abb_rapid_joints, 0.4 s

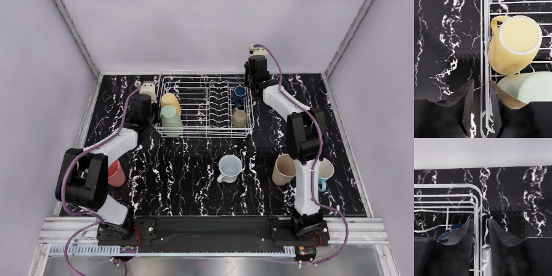R joints 17 126 101 -6 15 9, 595 -166 140, 88 -1 -48, -2 -100 0, 22. L joints -14 89 50 9 -11 -6, 430 233 128, 87 -1 -49, -2 -100 0, 23. Camera -174 12 952, 50 1 -86, 0 -100 -1
T_ROB_R: MoveAbsJ [16.8,125.6,101.0,-6.1,15.5,8.8], vmax, fine, tool0;
T_ROB_R: g_MoveTo 21.7;
T_ROB_L: MoveAbsJ [-13.9,89.1,50.2,8.6,-11.1,-6.0], vmax, fine, tool0;
T_ROB_L: g_MoveTo 23.2;

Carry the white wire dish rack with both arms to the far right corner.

T_ROB_R: MoveAbsJ [17.0,128.3,98.1,-2.2,16.2,9.1], vmax, fine, tool0;
T_ROB_R: g_MoveTo 21.4;
T_ROB_L: MoveAbsJ [-13.8,92.6,48.1,12.7,-11.1,-6.2], vmax, fine, tool0;
T_ROB_L: g_MoveTo 24.2;
